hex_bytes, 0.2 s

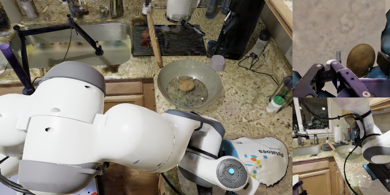R 295 832 272, 27 91 31, -12 -28 95, 63. Camera 863, 0 80 60, 100 0 0

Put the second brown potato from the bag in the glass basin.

800800800800800800488
